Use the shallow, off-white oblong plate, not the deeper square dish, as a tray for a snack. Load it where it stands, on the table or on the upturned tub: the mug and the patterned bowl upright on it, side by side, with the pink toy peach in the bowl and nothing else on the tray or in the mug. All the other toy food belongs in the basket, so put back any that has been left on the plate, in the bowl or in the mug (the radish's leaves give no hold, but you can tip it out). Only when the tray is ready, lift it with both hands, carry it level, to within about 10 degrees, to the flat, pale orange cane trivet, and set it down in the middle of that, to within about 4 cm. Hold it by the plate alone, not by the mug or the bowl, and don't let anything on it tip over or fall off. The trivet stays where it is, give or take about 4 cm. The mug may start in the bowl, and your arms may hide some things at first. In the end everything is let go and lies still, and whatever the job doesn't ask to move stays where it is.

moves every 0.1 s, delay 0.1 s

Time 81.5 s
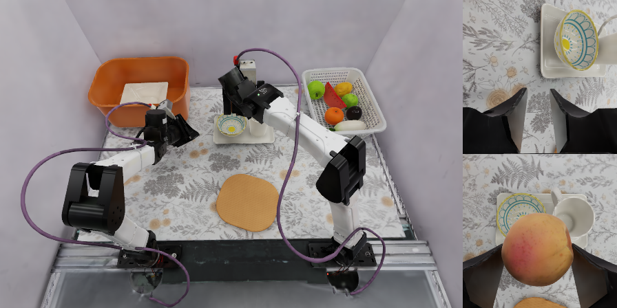C559 R506660395501560580600499499073 L462689387538553576581442500028

R481513502505512498490
R488520505505511498490
R497524511506511498490
R498527519508512499490
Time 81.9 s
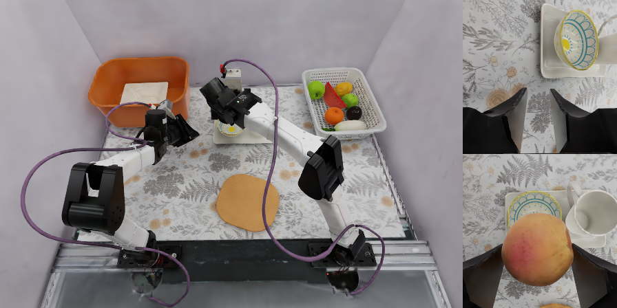C559 R498668395507559580600498494073 L462689387538553576581442500028

R498522518508511500490
R499527521507510500490
R500527522508510501490
R500529526509510501490
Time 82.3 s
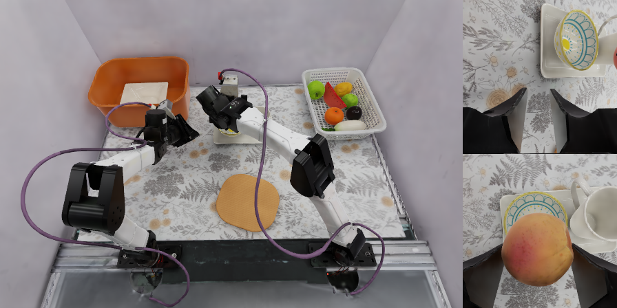C559 R496677400511557581599497488073 L462689387538553576581442500028

R501533525508509500490
R505534523507508500490
R508529521506508500490
R510516516506507500490
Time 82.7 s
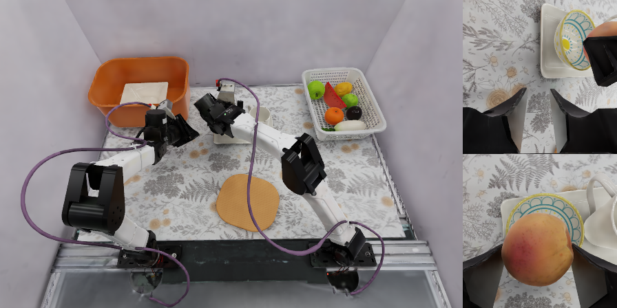C559 R494689404513556582599498486073 L462689387538553576581442500028

R509512514506506500490
R509512511505506499490
R510514510505505499490
R511516509504505498490
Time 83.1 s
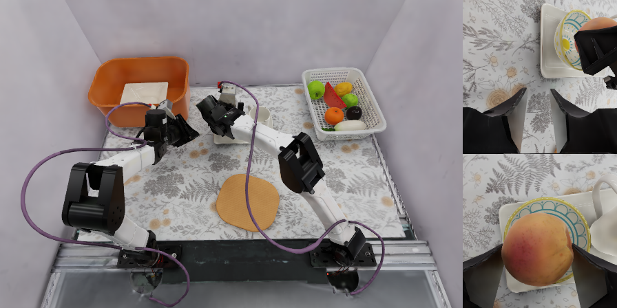C559 R493692407513554583599501485073 L462689387538553576581442500028

R512514507503505497490
R511511507503505497490
R510510507503505497490
R510510507503504497490
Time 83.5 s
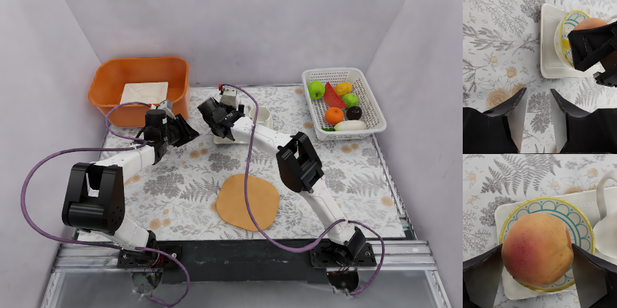C559 R494695408513554583599500484073 L462689387538553576581442500028

R510511508503504498490
R511509508504504498490
R511508506503504497490
R511507504502504496490
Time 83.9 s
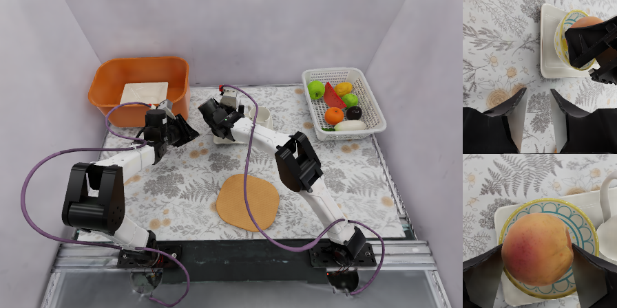C559 R494697410513554583599502483073 L462689387538553576581442500028

R510505503502504496490
R509504503502504497490
R509502503503504497490
R508501503503503497490
